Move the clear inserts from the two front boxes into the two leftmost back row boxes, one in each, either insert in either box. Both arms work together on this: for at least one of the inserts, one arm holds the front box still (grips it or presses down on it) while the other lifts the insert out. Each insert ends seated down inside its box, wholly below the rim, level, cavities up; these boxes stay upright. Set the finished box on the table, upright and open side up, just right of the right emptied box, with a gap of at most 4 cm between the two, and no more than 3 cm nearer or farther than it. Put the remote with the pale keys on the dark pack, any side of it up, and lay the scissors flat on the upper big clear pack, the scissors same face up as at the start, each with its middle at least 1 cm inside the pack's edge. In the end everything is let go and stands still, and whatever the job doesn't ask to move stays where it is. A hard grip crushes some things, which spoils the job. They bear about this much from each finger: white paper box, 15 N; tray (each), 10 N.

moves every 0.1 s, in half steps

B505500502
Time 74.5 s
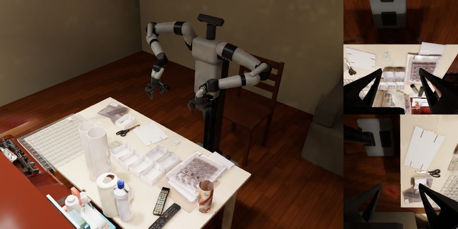C534 R473759681500600501433501426089e467672756 L539757621497600499575502434089e622684623

B510499501
B515499501
B518499500
B519498500
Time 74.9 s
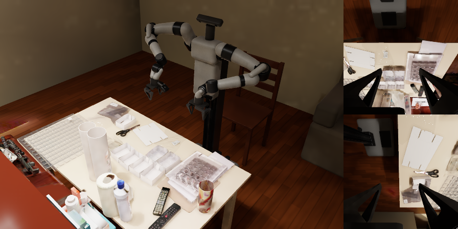C534 R471759678500600501433501426089e465672754 L537757618497600499575502434089e621684621

B519498500
B519498500
B519498500
B519498500
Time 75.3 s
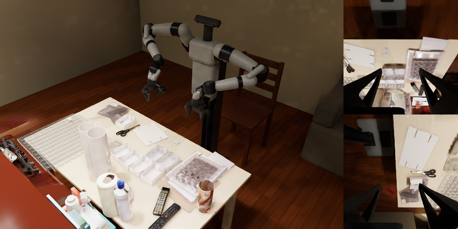C534 R467759675500600501433501426089e461672750 L533757615497600499575502434089e617684617

B519497500
B519497500
B520497500
B520497500
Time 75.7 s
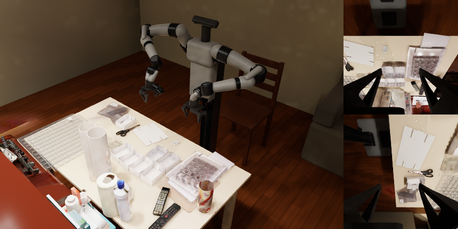C534 R464759671500600501433501426089e457672747 L529757611497600499575502434089e613684614

B520498500
B519498500
B519498500
B519497500
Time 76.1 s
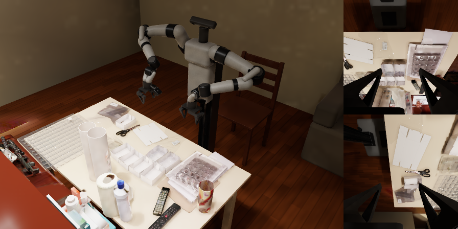C534 R460759668500600501433501426089e454672743 L526757608497600499575502434089e610684610

B519497500
B519497500
B519498500
B519498500
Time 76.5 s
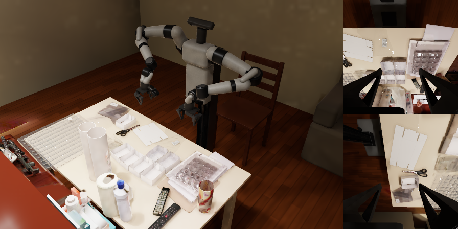C534 R456759664500600501433501426089e450672740 L522757604497600499575502434089e606684607

B519498500
B520497500
B520497500
B520497500
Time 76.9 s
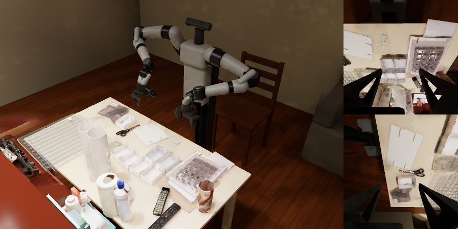C534 R453759660500600501433501426089e447672736 L518757601497600499575502434089e602684603

B519497500
B519498500
B519498500
B519498500
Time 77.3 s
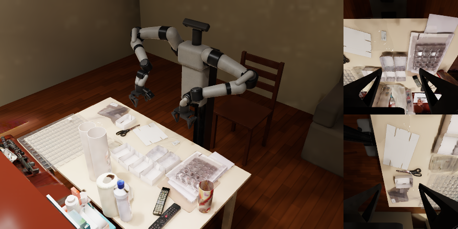C534 R449759657500600501433501426089e443672733 L515757597497600499575502434089e599684599

B519498500
B519497500
B519497500
B519497500
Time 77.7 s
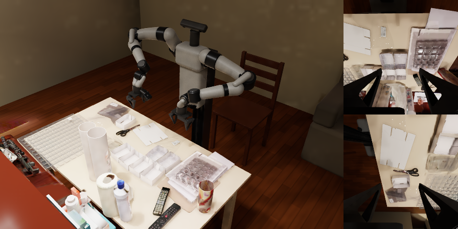C534 R445759653500600501433501426089e439672729 L511757594497600499575502434089e595684596

B519497500
B519498500
B520498500
B520498500
